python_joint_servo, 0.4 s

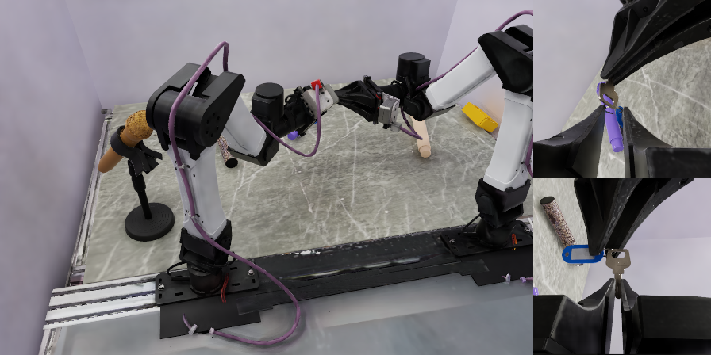R joints 17 99 43 49 -76 -94, 335 -40 195, -5 100 -3, 5 3 100, 6. L joints -38 89 31 59 20 36, 320 4 185, 52 -85 3, -68 -43 -59, 19. Camera -489 273 687, 75 -13 -65, -18 -98 -1
right.servo_j([0.300, 1.730, 0.752, 0.857, -1.322, -1.636])
right.gripper.move(0.006)
left.servo_j([-0.663, 1.550, 0.545, 1.022, 0.357, 0.622])
left.gripper.move(0.019)

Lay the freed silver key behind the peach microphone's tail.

right.servo_j([0.299, 1.722, 0.748, 0.853, -1.312, -1.638])
right.gripper.move(0.000)
left.servo_j([-0.542, 1.605, 0.616, 1.009, 0.512, -0.348])
left.gripper.move(0.014)
